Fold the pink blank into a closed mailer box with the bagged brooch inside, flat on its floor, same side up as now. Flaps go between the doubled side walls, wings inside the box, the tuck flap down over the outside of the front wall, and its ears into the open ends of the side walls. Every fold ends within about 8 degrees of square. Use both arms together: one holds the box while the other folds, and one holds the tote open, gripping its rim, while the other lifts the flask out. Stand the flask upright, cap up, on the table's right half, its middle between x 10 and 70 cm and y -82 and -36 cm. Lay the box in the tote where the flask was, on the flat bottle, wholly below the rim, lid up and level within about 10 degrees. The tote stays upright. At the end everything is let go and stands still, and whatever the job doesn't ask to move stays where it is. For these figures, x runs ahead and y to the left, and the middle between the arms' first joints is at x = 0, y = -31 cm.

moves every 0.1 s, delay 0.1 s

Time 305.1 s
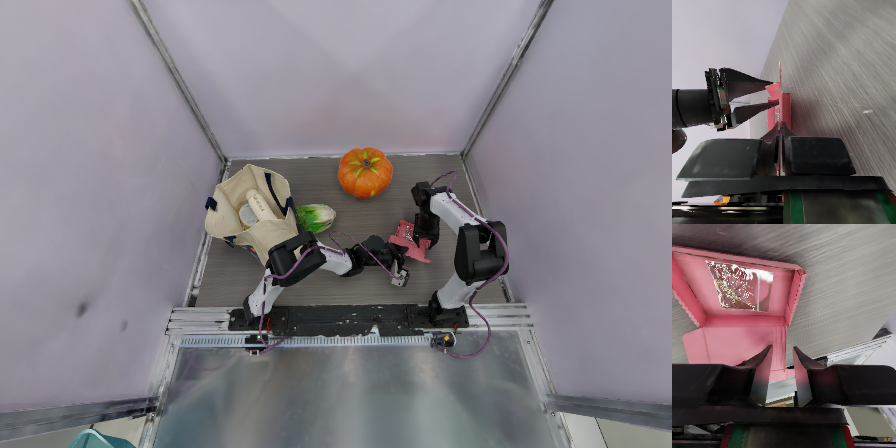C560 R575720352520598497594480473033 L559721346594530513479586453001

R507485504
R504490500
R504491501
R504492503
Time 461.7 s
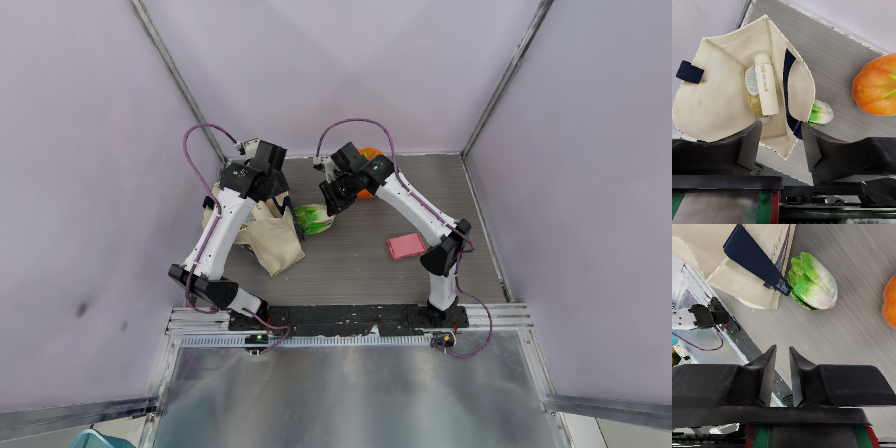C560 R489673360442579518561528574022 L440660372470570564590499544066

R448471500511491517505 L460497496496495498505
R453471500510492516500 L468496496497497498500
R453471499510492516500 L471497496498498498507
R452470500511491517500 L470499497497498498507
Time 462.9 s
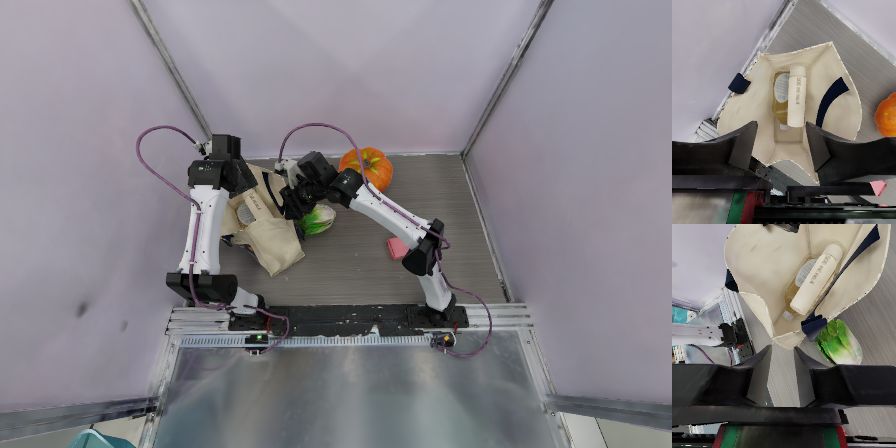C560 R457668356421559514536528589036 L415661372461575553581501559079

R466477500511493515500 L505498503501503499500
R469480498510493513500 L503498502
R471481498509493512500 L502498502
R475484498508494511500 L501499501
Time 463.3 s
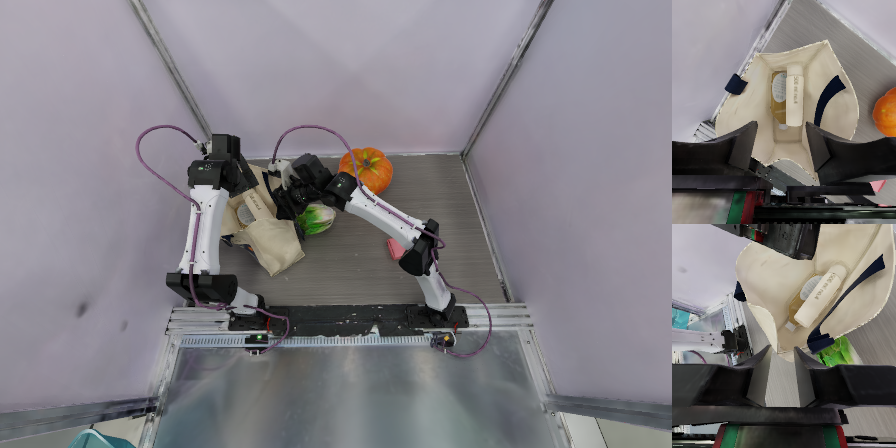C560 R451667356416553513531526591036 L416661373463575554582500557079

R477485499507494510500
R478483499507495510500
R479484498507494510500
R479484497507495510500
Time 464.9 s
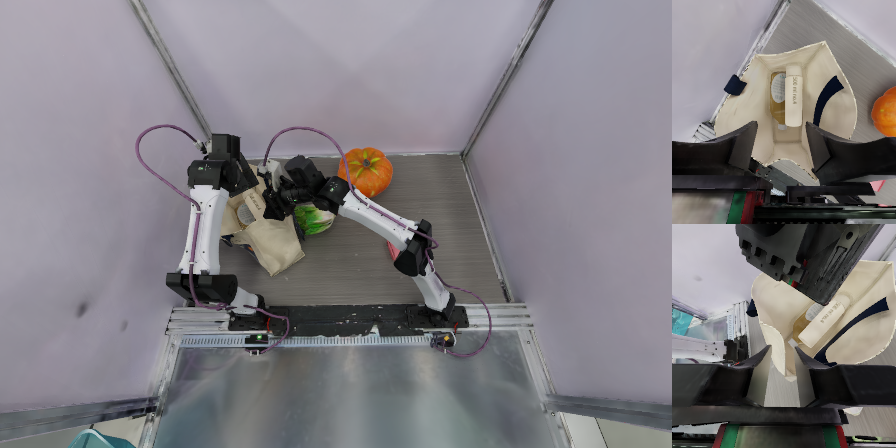C560 R442663355410541511521521595036 L416661373463575555583500556079

R501503500
R502503500
R502503500
R502503500
R502503500
R502503500
R502503500
R501502500
R501502500
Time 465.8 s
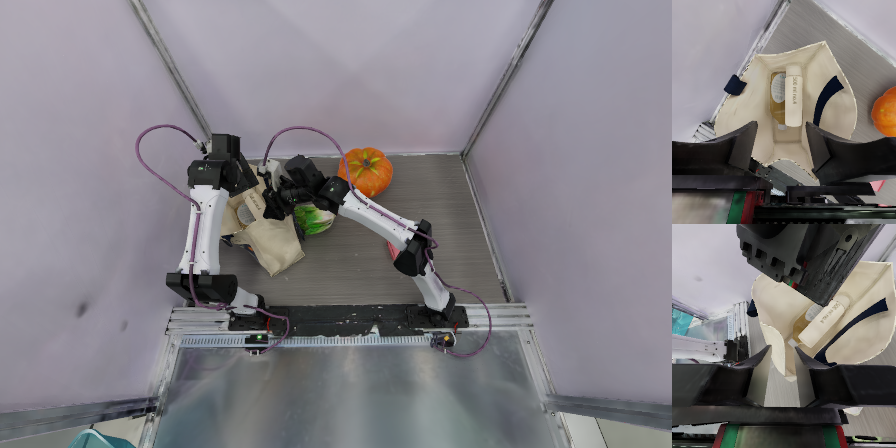C560 R442663355410542511521522595036 L416661373463575555583500556079

hold
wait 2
R500507501
R500515502
R500521502
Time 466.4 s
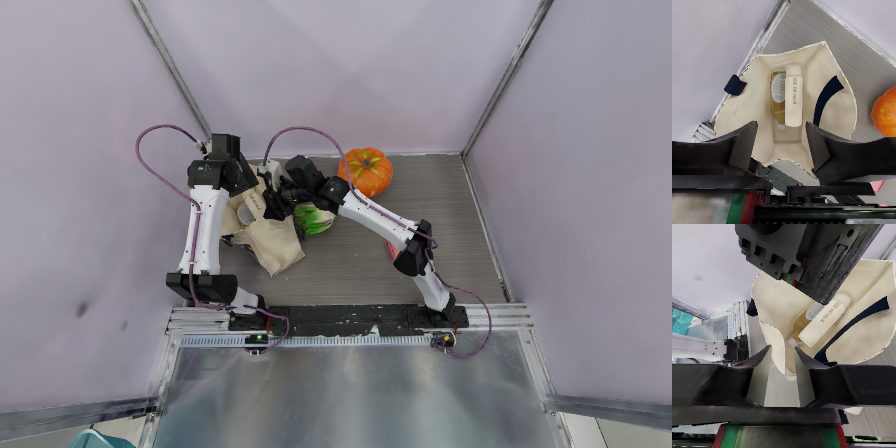C560 R442665355410543510521522595036 L416661373463575555583500556079

R500520502
R500506502503500504500
R503504501502500503500
R505504500501500502491 L503508502496503494500
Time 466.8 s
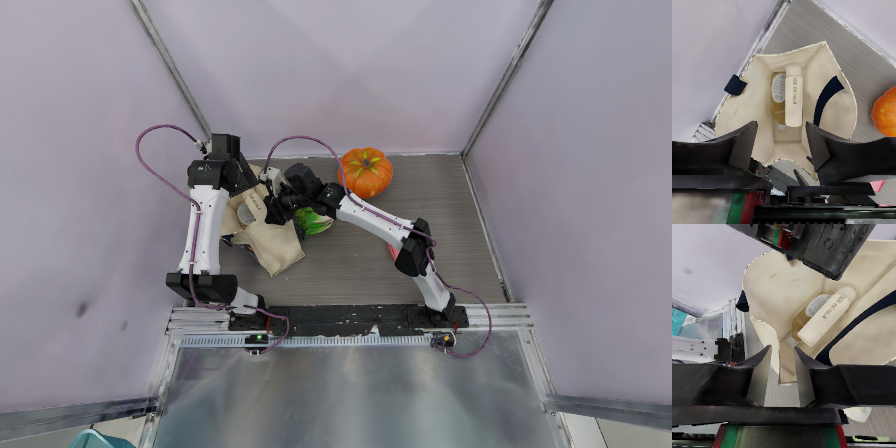C560 R441672356410543510521522595036 L416661373463575555583500556079

R505504499500500500491 L505516504492506488500
R505504498499500499479 L509524506488509482500
R506503497499500498485 L511529507485512479500
R507503498499501499476 L519536501485511479500
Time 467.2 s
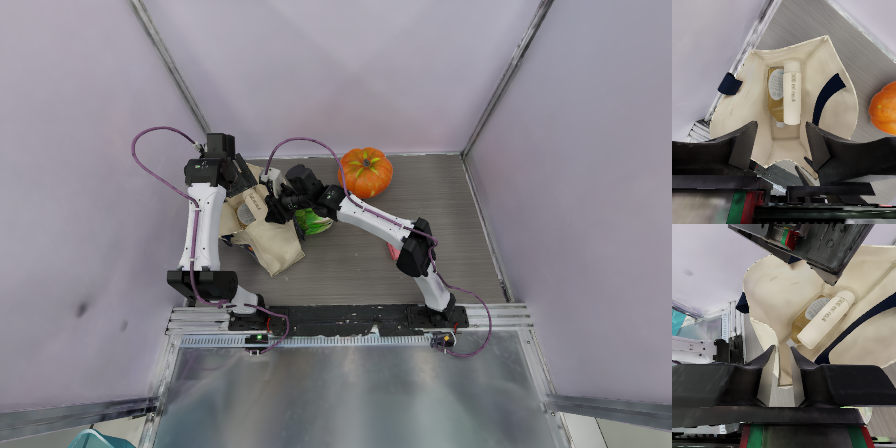C560 R440672355409540510520522596019 L416664374471580552583495555079

R507504501500502498485 L525539493486509480500
R507504503500503498492 L525536489489506484500
R506505503500503497494 L525540487489504484500
R506505503500503497494 L524537488491502484500
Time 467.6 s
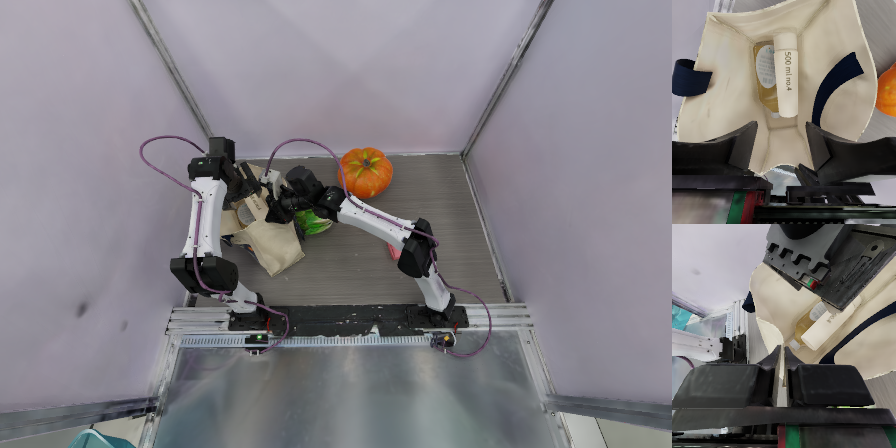C560 R440672354408539507517522596007 L420676372486590541586490551079

R506504503500502497494 L522531491494501485500
R505504502499502497494 L520532497494500485500
R505504502499502497494 L518534503494499486500
R505504502499502497494 L516533506495499487500
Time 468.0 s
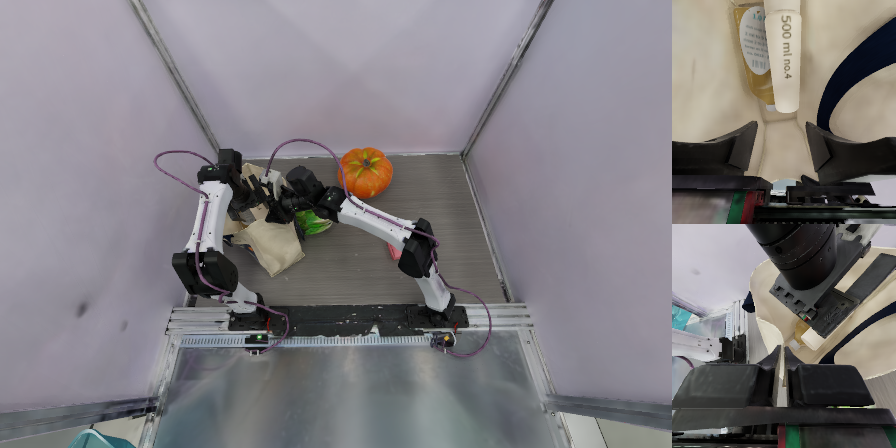C560 R440672354408539508518522596007 L425687369496595531585487551079

R504503503500502498494 L515539507493499487500
R504503503 L514543509491499487500
R503503503 L514543508491499487500
R503503503 L511531507493499489500
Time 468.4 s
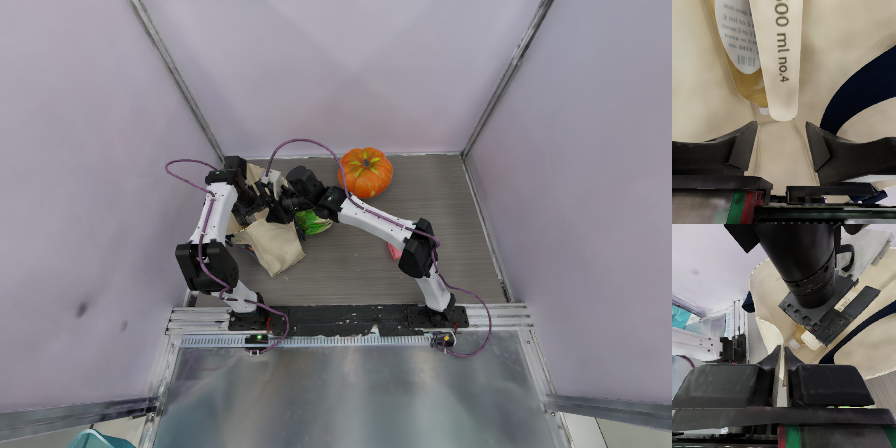C560 R441672354409540508518522596007 L428698370504597525584483552079

R502503503 L508525505494499491500
R501503502 L505521505495498492500
R501503502 L504523503494498493500
R501502502 L504524501493499493500
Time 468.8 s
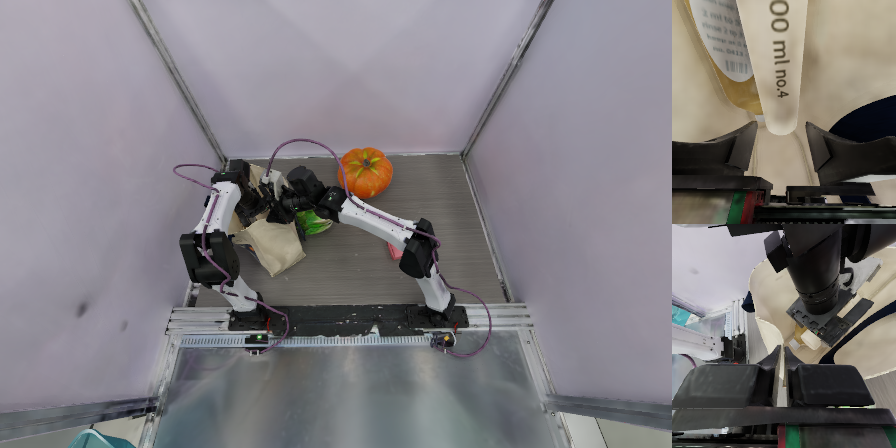C560 R441672354409540509519522596007 L429704372508597522583482552079

R500502502 L504519499494499494500
R500502502 L504516499495499494500
R500502502 L504515498495499494500
R500502502 L504516498494499494500
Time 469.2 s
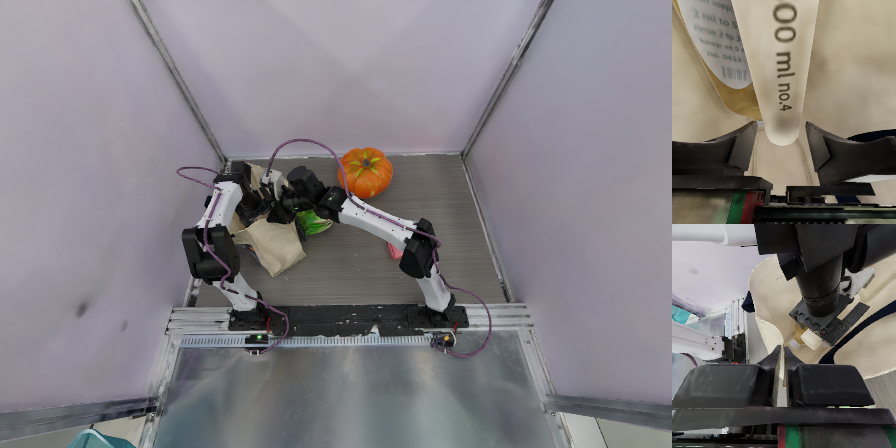C560 R441672354409540509519522596007 L429708373509598520583482553079

R500502502 L504518498493499494500
R500502502 L504518497493499494500
R500502502 L504515497494499494500
R500502502 L504511496495499495500
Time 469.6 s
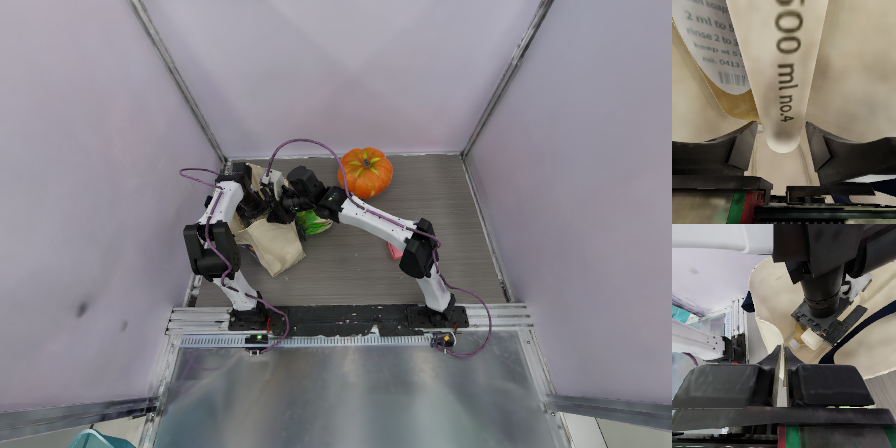C560 R441672354409540509519522596007 L429711373509598517582483554079

R500502502 L504509496496500495500
R500502502 L504508495496500495500
R500502502 L504508495495500495500
R500502502 L504508494495499495500
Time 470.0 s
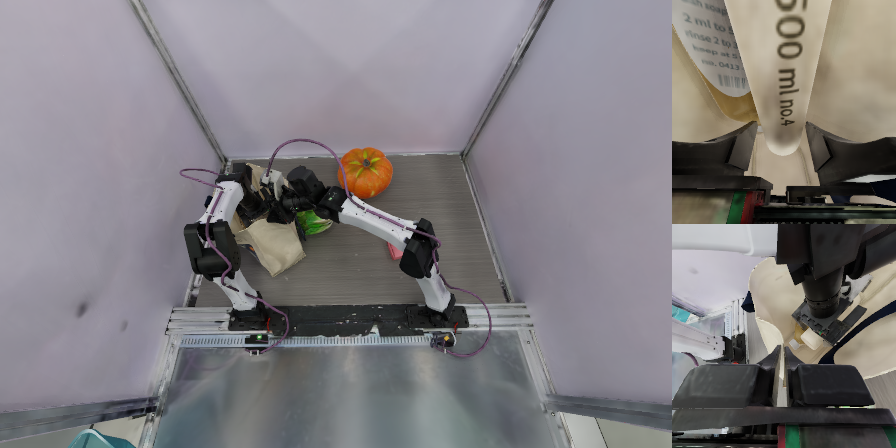C560 R441672354409540509519522596007 L429712374510598517582482554079

R500502501 L504507495496500496500
R500501501 L503504495497500497500
R500502502 L503501496498500498500
R500502501 L501500497
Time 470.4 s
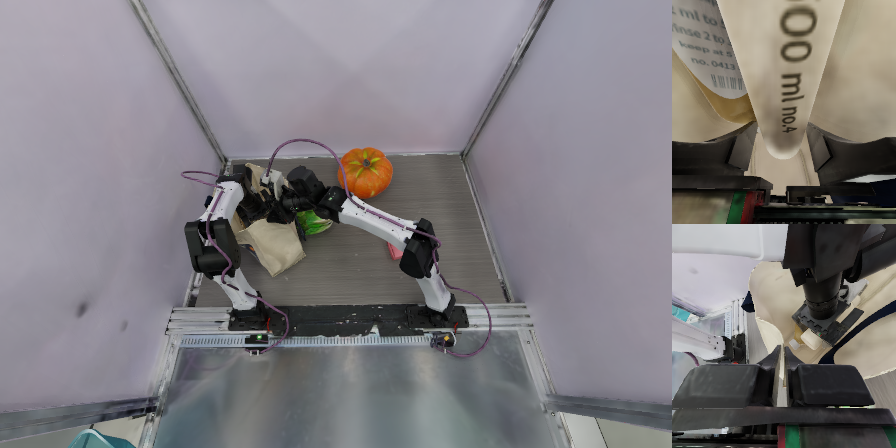C560 R441672354409540509519522596007 L429713373513598515581481555079

L500500497
L500500497
L500500498
hold
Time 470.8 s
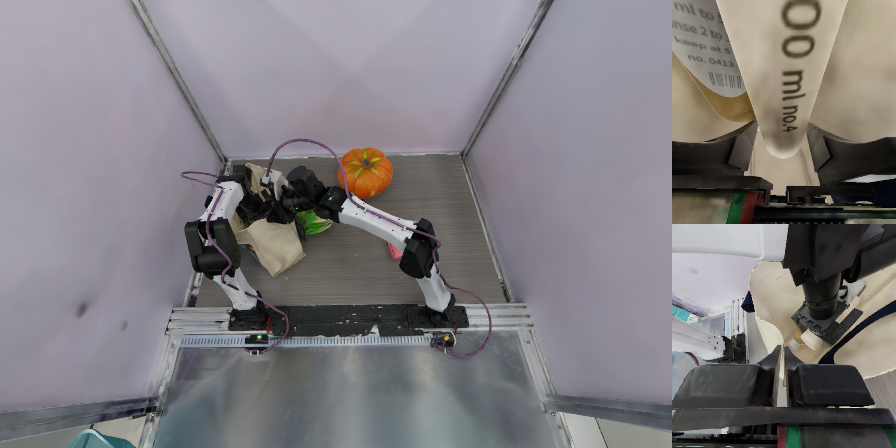C560 R441672354409540509519522596007 L430713372514598514581481555079

hold
hold
hold
L500500501500500500490
L500500501500500500490
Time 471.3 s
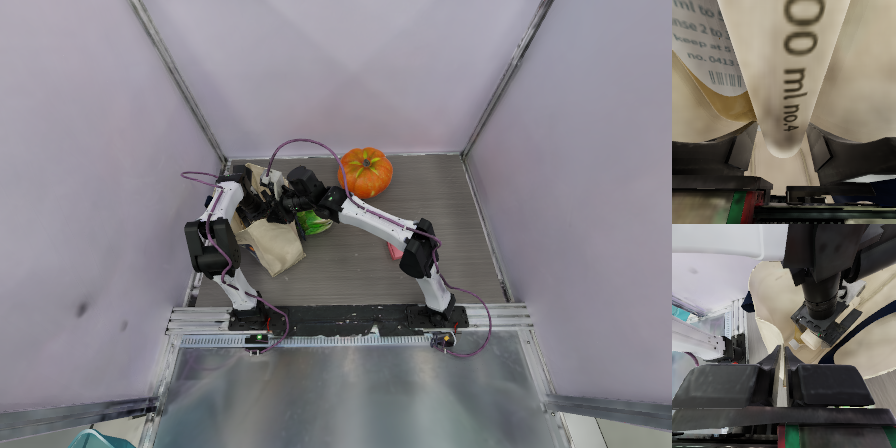C560 R441672354409540509519522596007 L430713372514598513581481555078

L499500501500500500493
hold
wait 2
R500502501 L500499501501500500490
R500502501 L500499501501500500490
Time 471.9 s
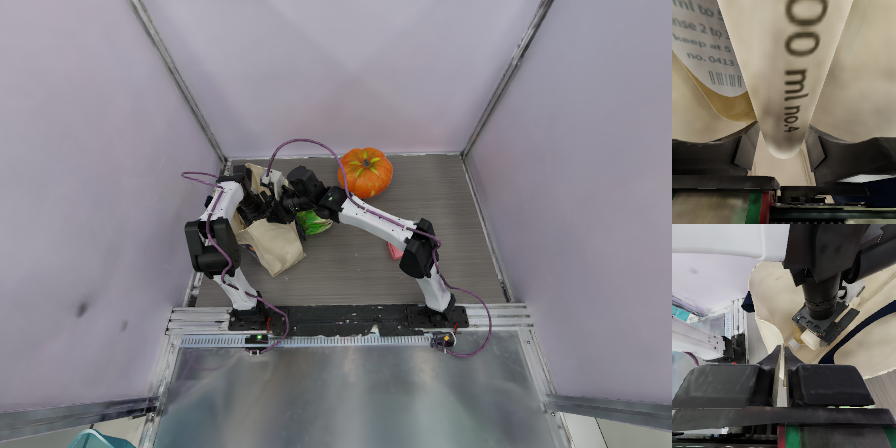C560 R441672354409540509519522596007 L430714372514598513581481555069

L500499501501500500492
hold
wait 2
L499499501500500501490
L499499501500500501490
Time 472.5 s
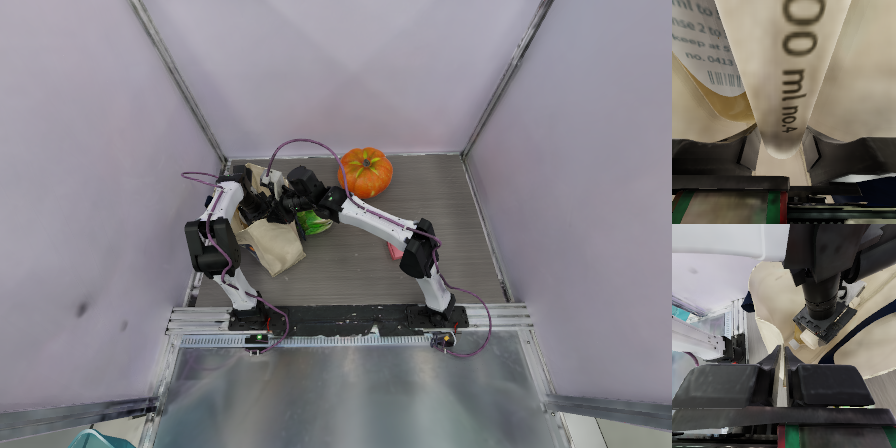C560 R441672354409540509519522596007 L430714372515598513581481555060

L499499501500500501491
L499499501500500501491
L499499501500500501491
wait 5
L501490499501500499490
L501480497502500498490
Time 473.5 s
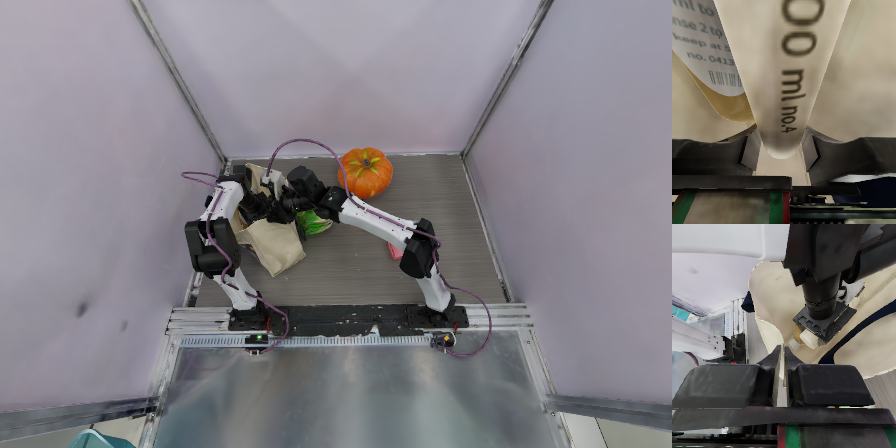C560 R441672354409540509519522596007 L430714372514598513581481555059

L503463495503500496490
L505447495505500495490
L508434496506500495490
L512426495506500494490
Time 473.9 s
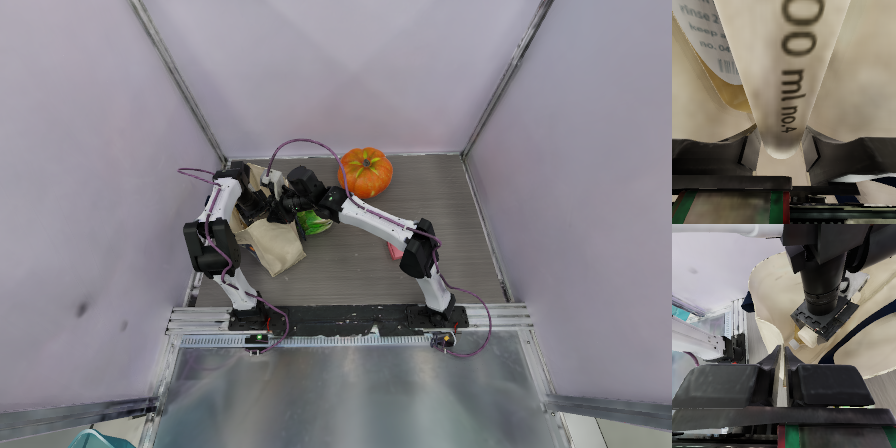C560 R441672354409540509519522596007 L429707371514598511581482556059

L513424495506500495490
L513426497508500497490
L510435507513500503490
L506446516518499509490
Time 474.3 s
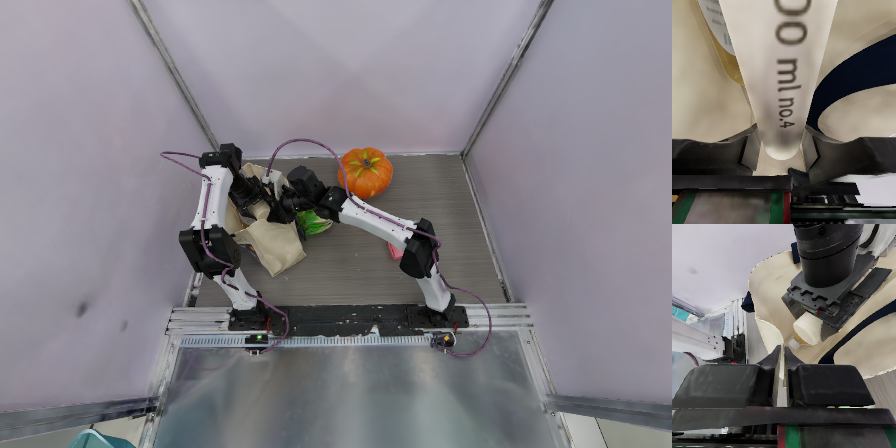C560 R441672354409540509519521596007 L432686370517598514580478555058

L502454524521499514490
L498457530523498517490
L495455534525497518490
L494455535526497518490
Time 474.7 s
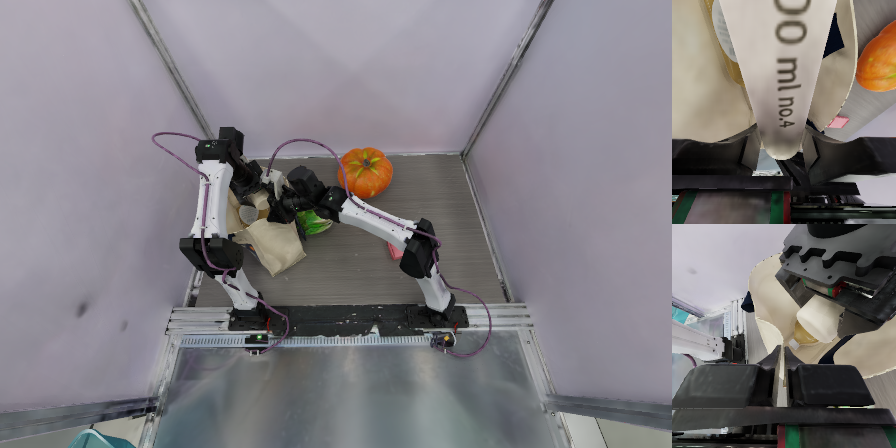C560 R441672354409540510519521596007 L433672374506595529584479550058

L495456534525497517490
L496456535525498517490
L497466530520498513490
L497477523515498508490
